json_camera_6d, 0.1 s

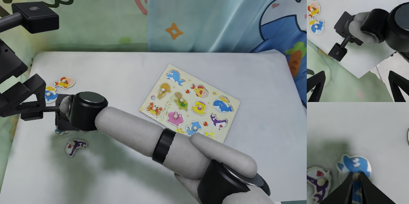R -269 62 562, -55 40 73, -19 -91 36, 11. L -220 -22 310, -3 39 92, 75 62 -23, 89. Camera 607, 6 -38 -93
{"right": {"position": [-0.269, 0.062, 0.562], "rotation": [-0.814, -0.056, -0.579, -0.192, -0.914, 0.358], "gripper": 0.011}, "left": {"position": [-0.220, -0.022, 0.310], "rotation": [0.657, -0.686, 0.312, 0.753, 0.615, -0.234], "gripper": 0.089}}

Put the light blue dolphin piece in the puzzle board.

{"right": {"position": [-0.234, 0.043, 0.564], "rotation": [-0.833, -0.107, -0.542, -0.111, -0.929, 0.353], "gripper": 0.000}, "left": {"position": [-0.220, -0.022, 0.310], "rotation": [0.657, -0.686, 0.312, 0.753, 0.615, -0.234], "gripper": 0.089}}
